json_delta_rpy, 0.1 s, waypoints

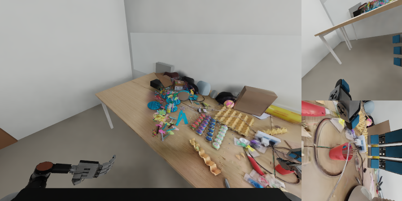R 384 -800 120, 53 -23 -82, -11 94 -33, 41, tips -99 -63 138, -102 -115 138, -77 -133 135, -50 -149 131. L 457 433 -93, 88 28 -37, 28 -96 -5, 144, tips -104 36 147, -157 205 127, -127 221 126, -95 235 127. Base. Camera 123 1 729, 81 0 -58, 0 -100 0

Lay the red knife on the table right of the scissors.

{"right": {"position": {"x": -2.0, "y": 20.0, "z": 14.0}, "rotation": {"roll": 0.2, "pitch": -0.4, "yaw": -0.2}, "grip": 0.30, "thumb": {"thumb_x": 0.0, "thumb_y": -0.1, "thumb_z": -0.1}, "index": {"index_x": 0.3, "index_y": 0.4, "index_z": -0.2}, "middle": {"middle_x": 0.3, "middle_y": 0.5, "middle_z": -0.2}, "ring": {"ring_x": 0.3, "ring_y": 0.5, "ring_z": -0.2}}, "left": {"position": {"x": 0.2, "y": 0.1, "z": 0.2}, "thumb": {"thumb_x": -0.4, "thumb_y": 0.0, "thumb_z": 0.0}, "ring": {"ring_x": 0.0, "ring_y": 0.1, "ring_z": 0.0}}}
